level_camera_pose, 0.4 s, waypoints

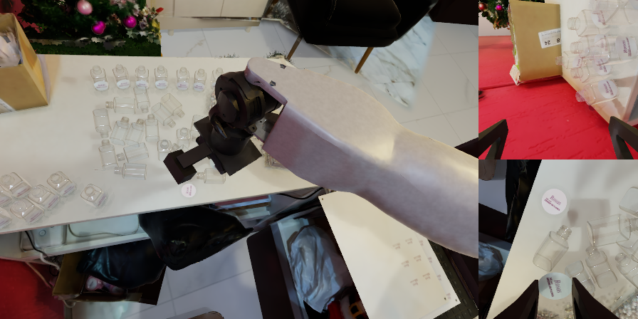R 78 462 207, -1 100 1, -60 -1 80, 28. L -313 437 35, -23 37 90, 11 93 -36, 89. Camera 551, 23 88 41, 97 -25 0
R519616302499600501440499580028 L422609259477537590511593464089

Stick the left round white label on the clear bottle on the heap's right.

R524620301500600501438499579024
